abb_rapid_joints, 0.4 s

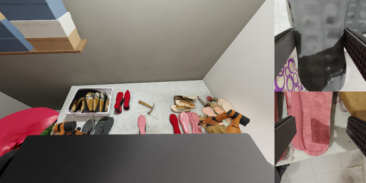R joints 105 -70 -53 -64 8 85 -31, 328 -630 102, 6 0 -100, -18 -98 -1, 62. L joints -71 -95 82 -112 4 89 15, 236 487 112, 5 4 -100, -10 -99 -5, 57. Torso joints 162. Base. Camera 56 2 1016, 60 -1 -80, -1 -100 0
T_ROB_R: MoveAbsJ [105.0,-70.0,-52.6,-63.9,8.2,85.3,-31.1], vmax, fine, tool0;
T_ROB_R: g_MoveTo 61.6;
T_ROB_L: MoveAbsJ [-70.5,-95.3,82.2,-112.2,4.3,89.2,14.8], vmax, fine, tool0;
T_ROB_L: g_MoveTo 57.1;
Set_torso [162.1];
Set_base [0.0,0.0,0.0];

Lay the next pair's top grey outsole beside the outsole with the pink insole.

T_ROB_R: g_MoveTo 63.0;
T_ROB_L: MoveAbsJ [-64.1,-97.0,103.7,-115.9,15.5,87.8,-3.1], vmax, fine, tool0;
T_ROB_L: g_MoveTo 50.7;
